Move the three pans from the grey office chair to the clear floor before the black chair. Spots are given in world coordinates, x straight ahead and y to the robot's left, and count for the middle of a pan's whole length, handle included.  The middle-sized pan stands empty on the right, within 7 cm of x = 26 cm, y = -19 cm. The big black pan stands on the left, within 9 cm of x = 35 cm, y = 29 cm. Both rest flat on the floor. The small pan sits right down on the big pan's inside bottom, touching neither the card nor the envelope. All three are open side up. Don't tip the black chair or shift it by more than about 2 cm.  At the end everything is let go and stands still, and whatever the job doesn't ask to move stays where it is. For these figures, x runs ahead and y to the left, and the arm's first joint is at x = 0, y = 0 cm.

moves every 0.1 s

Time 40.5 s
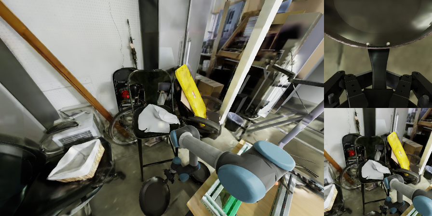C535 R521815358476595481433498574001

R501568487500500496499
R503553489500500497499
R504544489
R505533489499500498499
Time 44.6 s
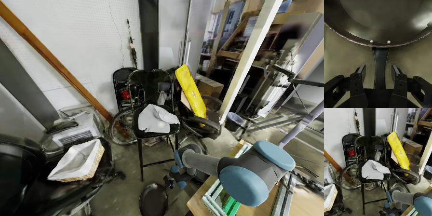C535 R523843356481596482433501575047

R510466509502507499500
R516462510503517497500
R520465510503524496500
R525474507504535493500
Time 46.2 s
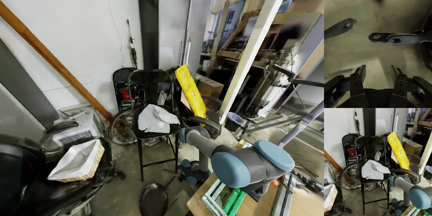C535 R565818360504599486597500526047

R525492525500549500500
R523497529504549500500
R521499531506549499500
R520502530507549497500
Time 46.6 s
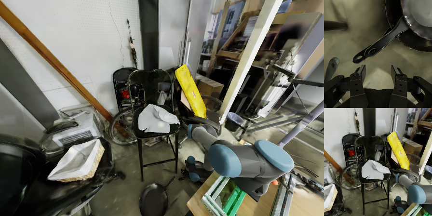C535 R573817370496599491593500464047

R521503529507548496500
R521504523508546494500
R521504519508543493500
R518504512506536493500
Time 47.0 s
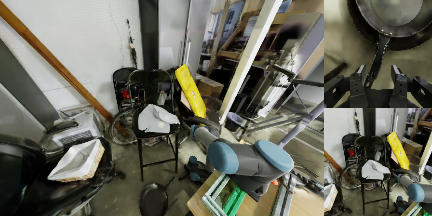C535 R580819378501600501558500419047

R516504508504529493500
R511502503502519495500
R507502501502513497500
R503501500501505499500
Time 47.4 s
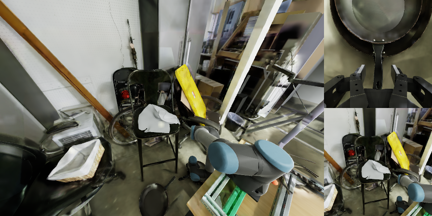C535 R584819379507600503537500407047

R501501500
hold
hold
hold
R500505501501500499494
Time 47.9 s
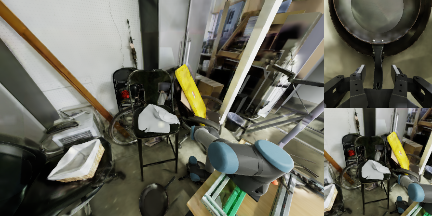C535 R584820379508600503536500407047

R501510501500500500494
R502523501500500500494
R502533500
R502536500
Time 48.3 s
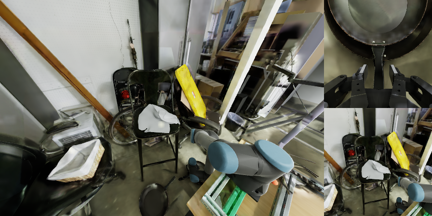C535 R585828380508600503536500407041

R502532499
R502525500
R502521500
R502516500
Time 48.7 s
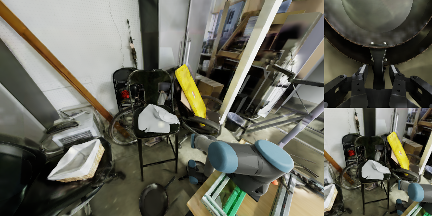C535 R586837380508600503536500407041

R502514500
R501508499
R500503499
hold
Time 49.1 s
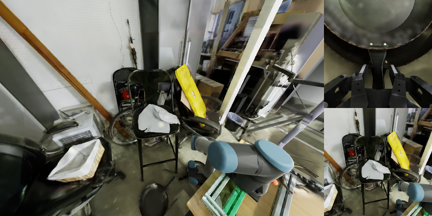C535 R586840380508600503536500407041

hold
hold
R500500500500499500460
R500500501500499500460
R500500501500499500460
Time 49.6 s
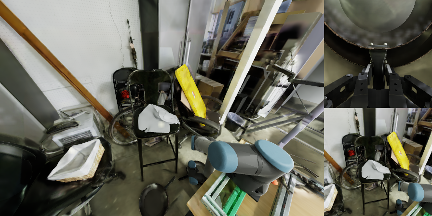C535 R586840380508600503537500407024

R500500500500500500474
R500498500500500500478
R500499502500500500478
R500498502500500500478
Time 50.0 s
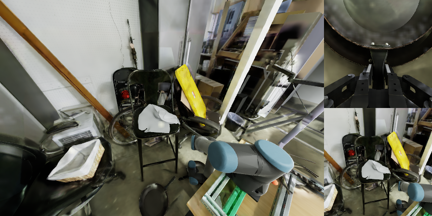C535 R586840379508600503537500407022

R500499502
R500499503
R500499503
R500499503
R501497503502500497490
R502494503503500495490
R503490503504500492490
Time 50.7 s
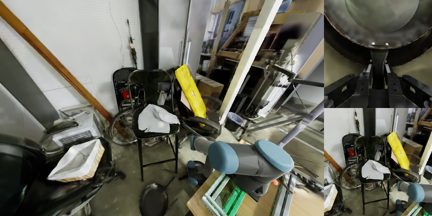C535 R586839379511599504537500407022

R503487502504500491490
R504485503504500489490
R504484503504500489490
R504476504504500489490
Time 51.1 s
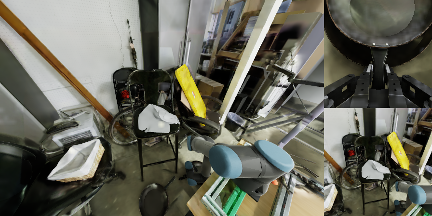C535 R588833380525596509537500407021

R504469503505500489490
R502456503504500491490
R499448501503500494490
R496447501
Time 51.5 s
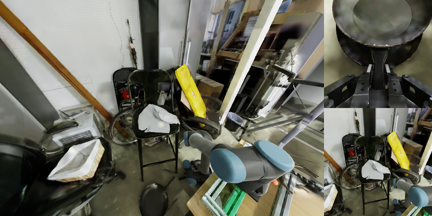C535 R588818380534593513537500407021

R495453501
R496468501
R498478501
R499490501
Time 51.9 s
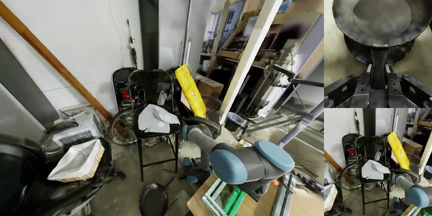C535 R587807380534593513537500407021

R500495501
R500499501
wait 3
R497495501
R494491500500501501490
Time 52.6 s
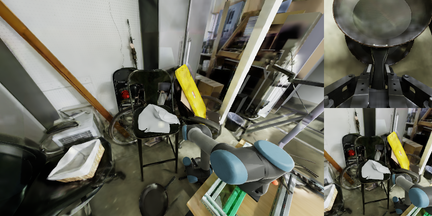C535 R586805380534593514536500407021

R485481497499503502490
R478474494498505503490
R461470486499506503490
R450472479500508502490
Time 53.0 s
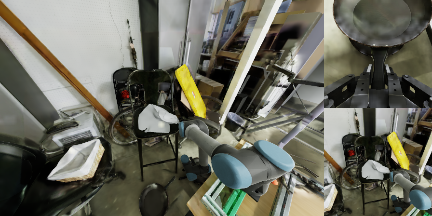C535 R579797378532594510532500405021

R437483470500510500490
R432493468500511499490
R427504471500514499490
R426508476500516499490
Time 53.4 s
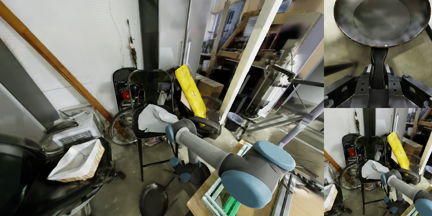C535 R551794365534594505515500401021

R424512483500522500490
R424514485500526501490
R428515486501534502490
R434514484501538502490
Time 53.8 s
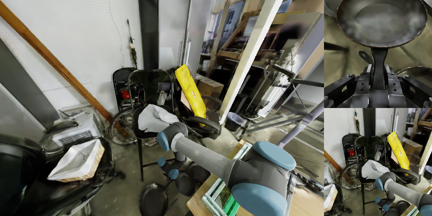C535 R525799359533594493479500402021

R446512481501544502490
R457510477501547502490
R471509475500549502490
R479509475500548501490
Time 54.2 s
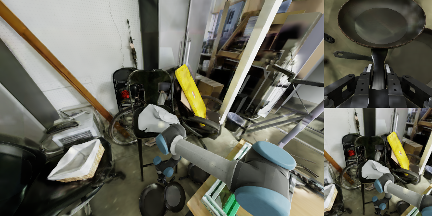C535 R510802353523595480433500426021

R487509480499548500490
R491509484499549499490
R496510492498550500490
R499510495498549500490
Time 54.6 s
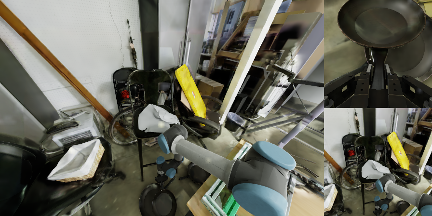C535 R505805347504595469401500487021

R502509502497547500490
R503507506497545500490
R503505509497537500490
R503503508498531500490
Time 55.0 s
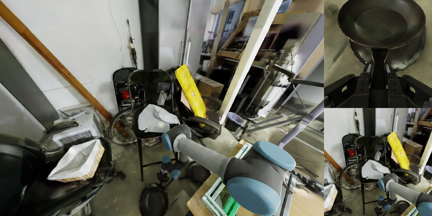C535 R505806351487594470408499539021

R502501505498520500490
R503501503499514500490
R502502500499505500490
R503502498
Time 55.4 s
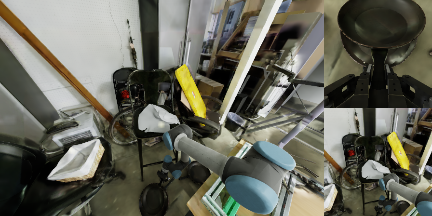C535 R505806353482594472415499553021

R503502496
R503502496
R502502497
R502502497
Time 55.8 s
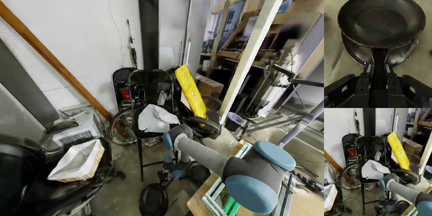C535 R505806353482594472415500553021

R501501498
hold
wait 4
R500506500
R500512500
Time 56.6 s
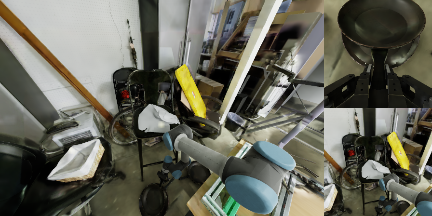C535 R505808352482594471415500553021

R500526500501501499490
R501535500502501498490
R501543500503501498490
R501544500503500498490
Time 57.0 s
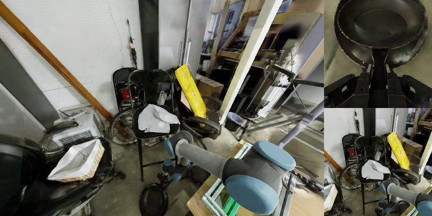C535 R506821353483595474416500554022

R501541500504500498490
R501537500504500497490
R501529500503500498490
R500524500502500498490
